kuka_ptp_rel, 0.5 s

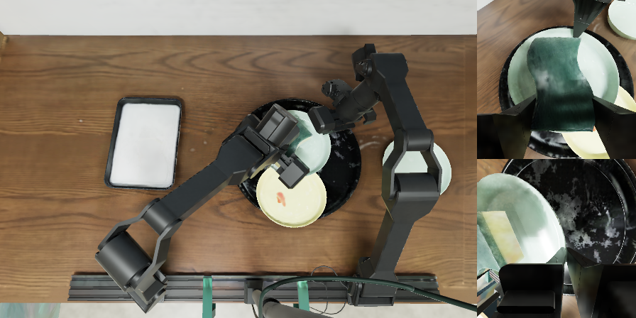R joints 1 125 107 -81 -22 -23, 385 -181 104, -15 37 -92, 34 -85 -40, 1. L joints -43 101 75 -31 2 4, 321 -56 137, 38 -40 -84, -73 -68 0, 56. Camera 31 39 910, 32 1 -95, 1 -100 0

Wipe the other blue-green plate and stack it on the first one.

R: GRIP(0.0)
L: PTP_REL {A1 0.75, A2 2.06, A3 -7.79, A4 13.95, A5 1.69, A6 -0.34}
L: GRIP(52.2)
